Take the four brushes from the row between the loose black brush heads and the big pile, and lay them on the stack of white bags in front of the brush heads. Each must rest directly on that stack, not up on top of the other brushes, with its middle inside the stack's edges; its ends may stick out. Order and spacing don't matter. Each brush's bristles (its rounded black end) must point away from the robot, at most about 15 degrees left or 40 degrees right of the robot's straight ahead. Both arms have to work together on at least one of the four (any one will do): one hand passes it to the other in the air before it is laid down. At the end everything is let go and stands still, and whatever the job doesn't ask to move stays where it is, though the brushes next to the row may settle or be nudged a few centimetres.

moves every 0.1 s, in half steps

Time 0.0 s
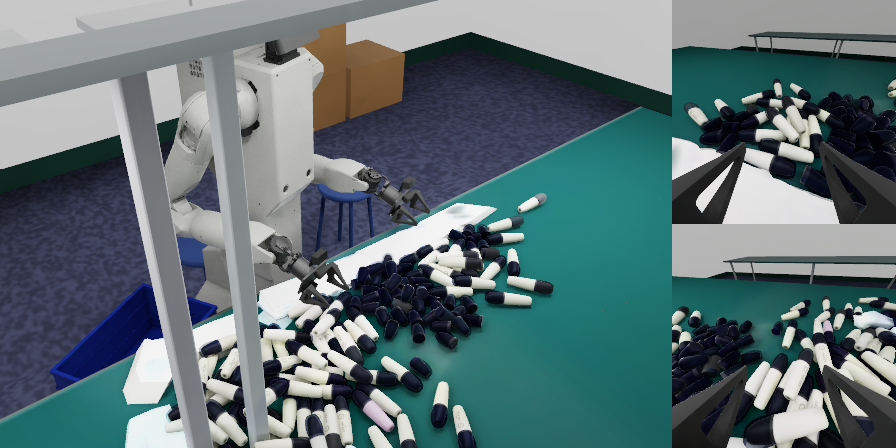C534 R503782578578532446442502419089e375777673 L573784680579533448444501417089e437777764

R502500499498492504500
R505496497493484507500
R505496489486474512500 L502500503
R504496485481468515500
R506494481480464516500
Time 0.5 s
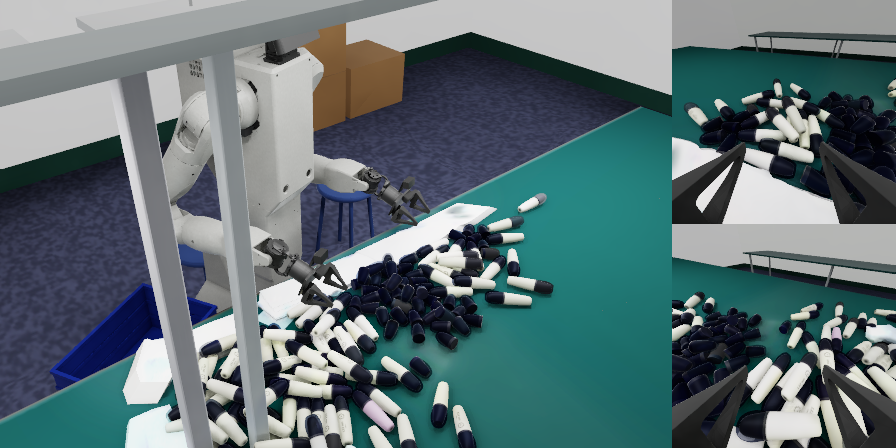C534 R504782578584535459459493409089e368776660 L573784680579533448444501417089e437777764

R506494481481464518500
R508494483481464518500
R508494483481464518500
R509494482480464516500
R508494480478464517500
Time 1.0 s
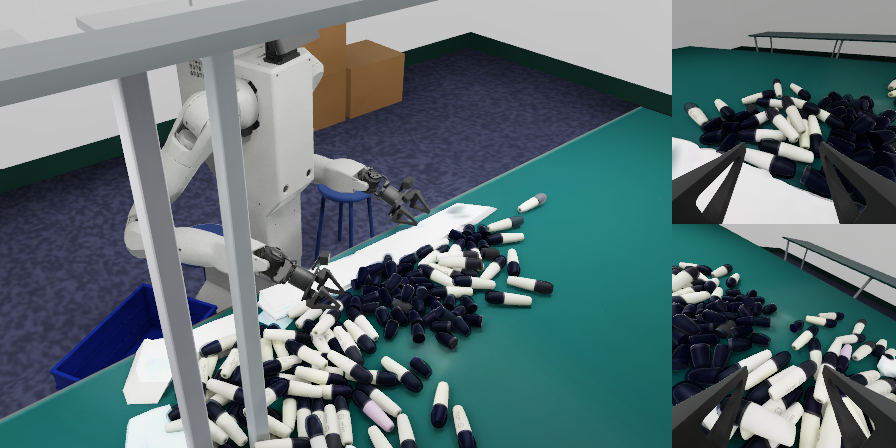C534 R505783576588543480490476403089e360771634 L573784680579533448444501417089e437777764

R509492482480464516500
R509492482480464516500
R510494483480464516500
R508494483480464516500
R508494483481464515500
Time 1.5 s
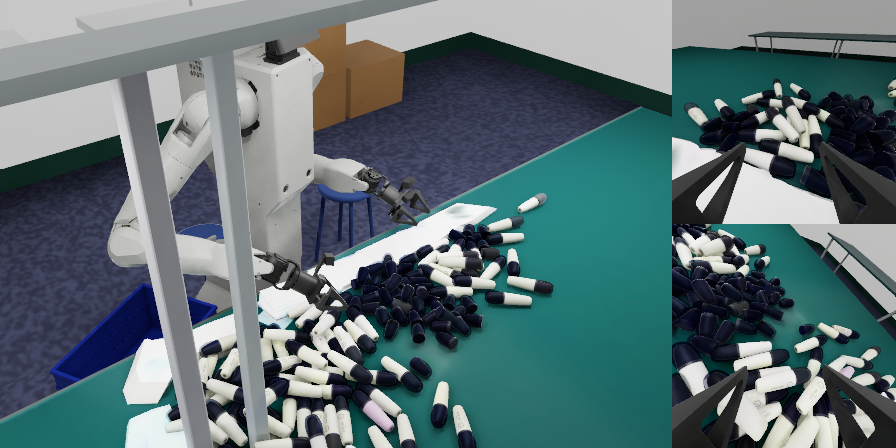C534 R506783573584554500524464410089e358761608 L573784680579533448444501417089e437777764

R508492480481464515500
R508492480480464516500
R508492480480466516500
R510492479481466515500
R510492479481466515500
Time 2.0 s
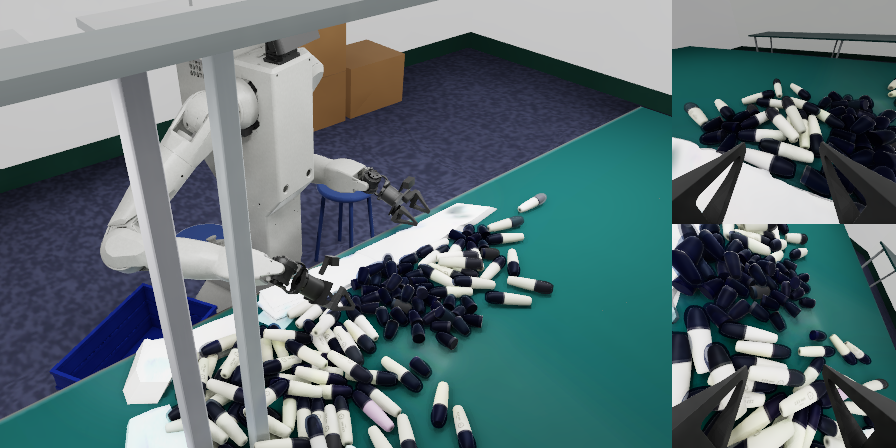C534 R507784572573566517555458428089e362751588 L573784680579533448444501417089e437777764

R509494477480466513500
R509494474480464513500
R509496474480466513465
R511496473480466513465
R510496476480466513478
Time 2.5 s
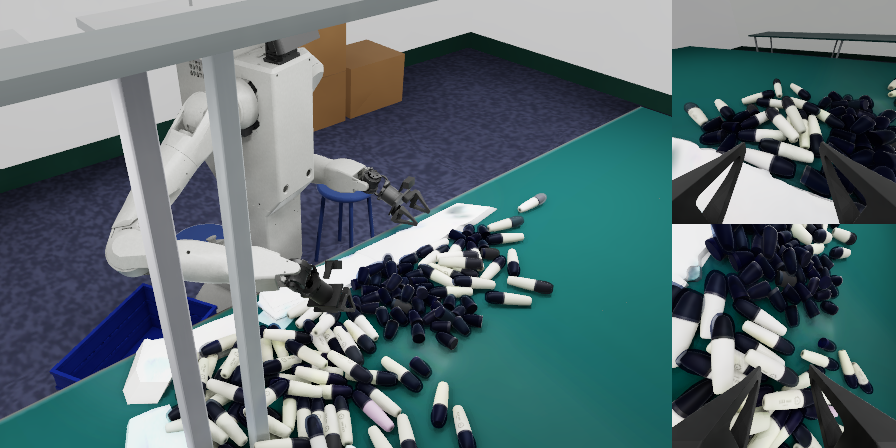C534 R508787569556578527579459455054e371744575 L573784680579533448444501417089e437777764

R510498476481466515500
R513500477480466513500
R515500475482466512500
R513504477482466512500
R513506477483468514500
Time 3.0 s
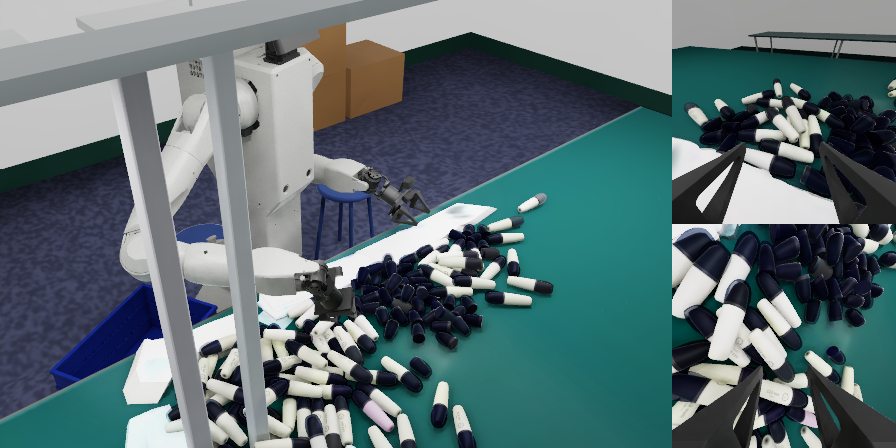C534 R508791565535589528594467488053e382742569 L573784680579533448444501417089e437777764

R515508483483466514500
R515508483485466513500
R515508483483466511500
R513508479482466512500
R510502486488480508500
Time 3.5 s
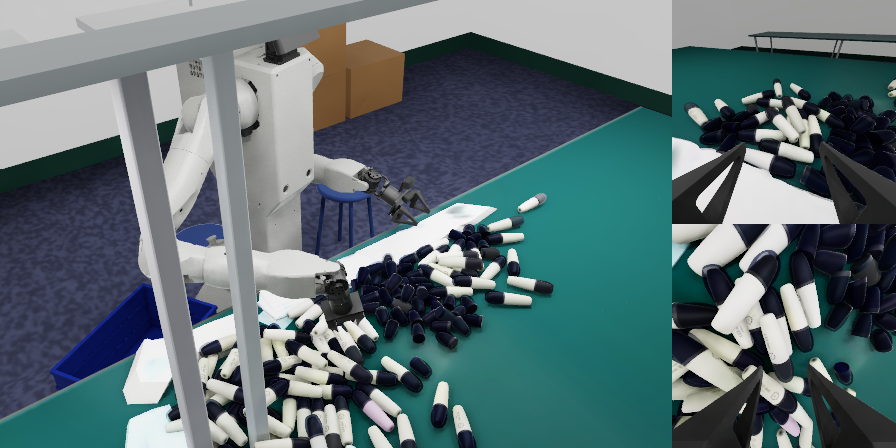C534 R509796563515596524596480519053e394743566 L573784680579533448444501417089e437777764

R512500489492484506500
R507506488491480508500e528484484
R506508484488478511500e530480480
R508498480488480508500
R509496477487480506500
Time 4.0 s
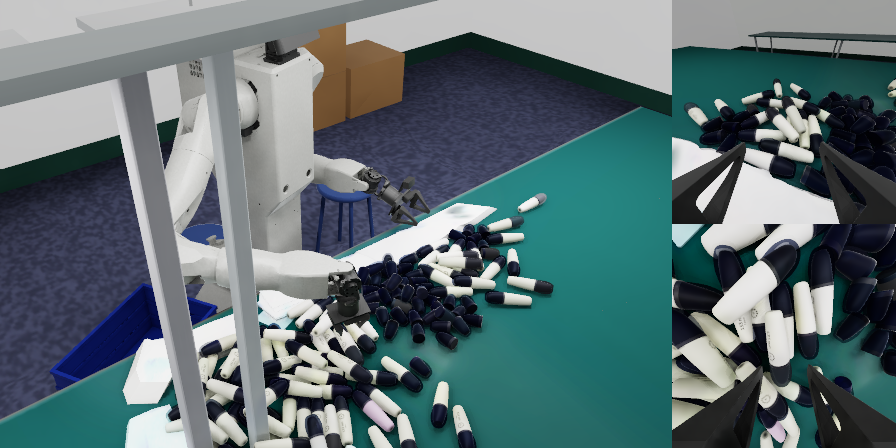C534 R510798562504598519592489537053e400742564 L573784680579533448444501417089e437777764

R509502482488478508500
R506504491491484508500e522478483
R507500500497494502500e512478485
R506488491
R504484481
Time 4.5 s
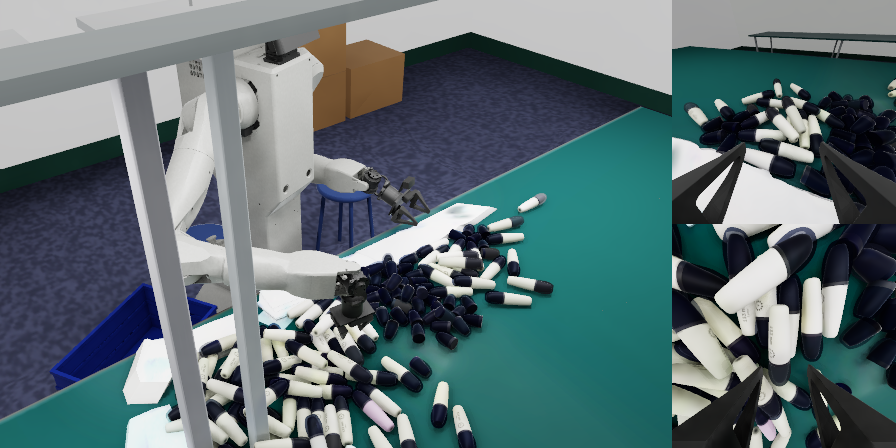C534 R511800561499599515589494546053e404740563 L573784680579533448444501417089e437777764

R499492488
R501494494
R501496494
R502498499
hold
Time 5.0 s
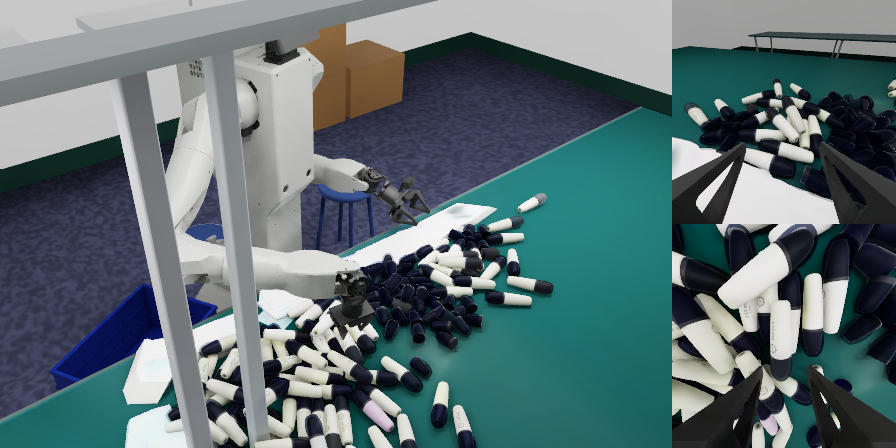C534 R511799560499599514589494545053e404740562 L573784680579533448444501417089e437777764

hold
R495526503
R492554506
R491568511
R482578517
R492558520e500510507
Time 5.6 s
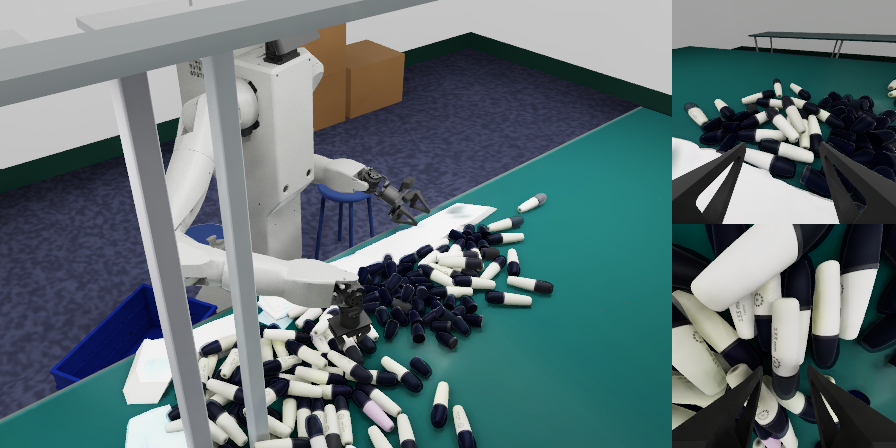C534 R510811561499599513589495544053e403742564 L573784680579533448444501417089e437777764

R496536512e501504502
R499512503500502500470
R505498497501502497470
R503500501502500499481
R498502501500500500490
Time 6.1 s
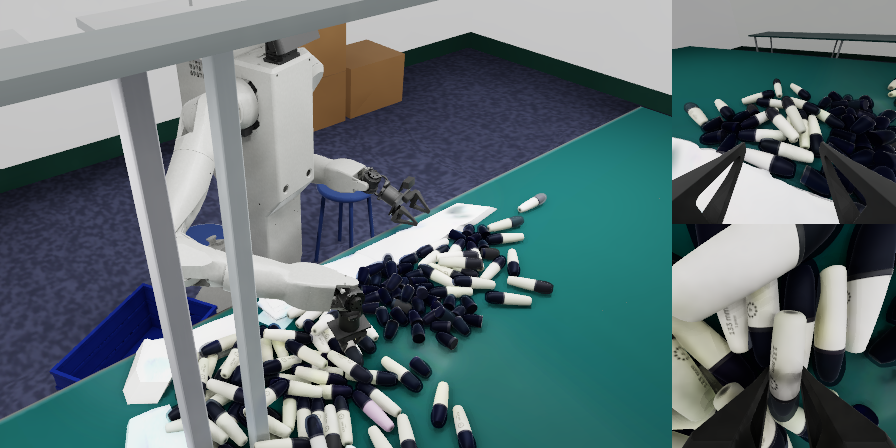C534 R509814562499599514589495544034e403743565 L573784680579533448444501417089e437777764

R498502501500500500490
R498502501500500500490
R500476500
R500448500
R499414513
R502390525498498497490
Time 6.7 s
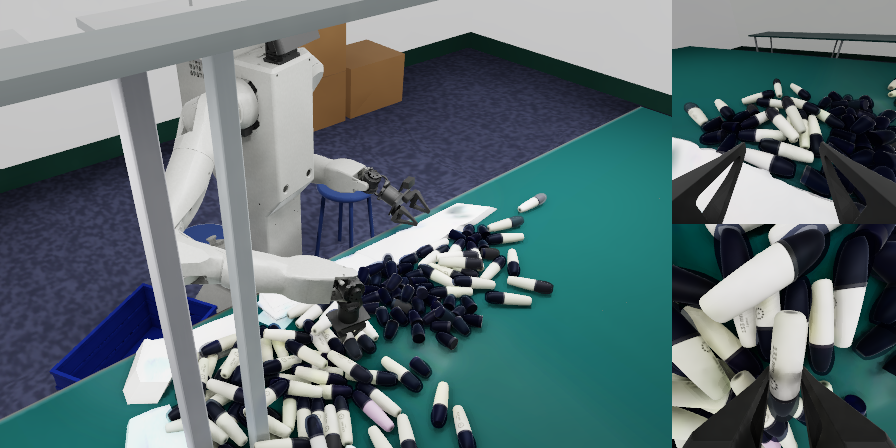C534 R509804564498599514590495544034e402740563 L573784680579533448444501417089e437777764

R501416548498494494490
R497452563498492494490e487474485
R491476572499494496490e488480489
R492488549
R497490546499496496490
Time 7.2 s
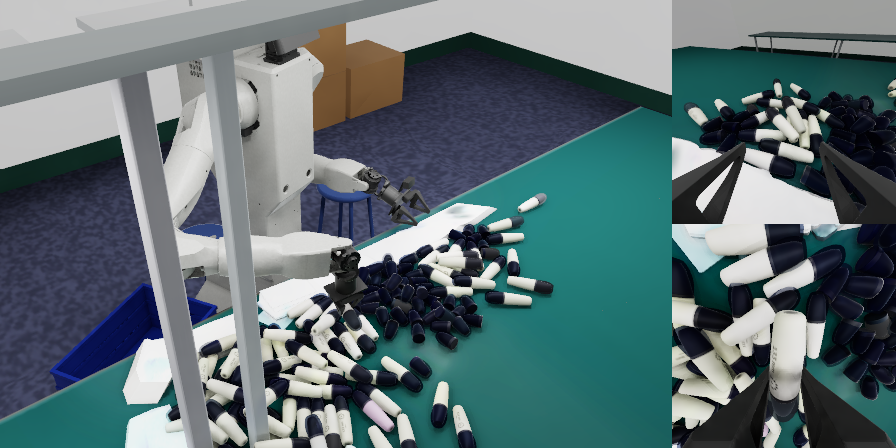C534 R508794577501599513587493549034e399736560 L573784680579533448444501417089e437777764

R497496560499496496490
R494500577499494496490
R494502559502494496490e498496497
R493506558502494496490e501496497
R494498562499494496490
